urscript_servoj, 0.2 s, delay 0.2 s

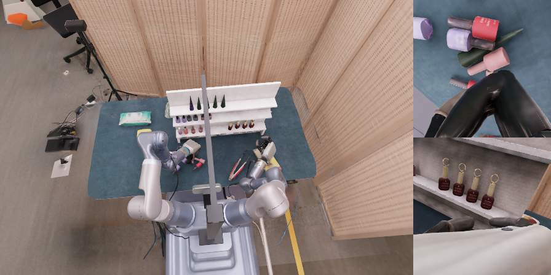R joints 33 -116 9 -57 -28 102 30, 442 -327 109, 89 45 -2, 44 -86 26, 21, tips -11 94 114, -30 115 140, -36 77 107, -45 70 82, -59 66 70. L joints -101 -86 24 -103 18 52 22, 364 71 59, -29 -16 -94, 85 -50 -17, 27, tips 0 91 116, 17 117 145, 21 79 91, 37 76 80, 50 77 62. Camera -143 14 1289, 46 -1 -89, -4 -100 0
servoj([0.5788, -2.0263, 0.1536, -0.9991, -0.4865, 1.7770, 0.5162]) # right
rq_move(201) # right
set_thumb([-0.011, 0.094, 0.114]) # right
set_index([-0.030, 0.115, 0.140]) # right
set_middle([-0.036, 0.077, 0.107]) # right
set_ring([-0.045, 0.070, 0.082]) # right
set_little([-0.059, 0.066, 0.070]) # right
servoj([-1.7546, -1.4978, 0.4196, -1.7972, 0.3191, 0.9089, 0.3776]) # left
rq_move(184) # left
set_thumb([0.000, 0.091, 0.116]) # left
set_index([0.017, 0.117, 0.145]) # left
set_middle([0.021, 0.079, 0.091]) # left
set_ring([0.037, 0.076, 0.080]) # left
set_little([0.050, 0.077, 0.062]) # left

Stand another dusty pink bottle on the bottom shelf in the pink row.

rq_move(185) # right
set_thumb([-0.011, 0.094, 0.113]) # right
set_index([-0.030, 0.114, 0.139]) # right
set_little([-0.059, 0.066, 0.069]) # right
servoj([-1.7619, -1.5234, 0.3930, -1.6235, 0.4231, 0.6470, 0.3227]) # left
rq_move(166) # left
set_thumb([0.000, 0.091, 0.115]) # left
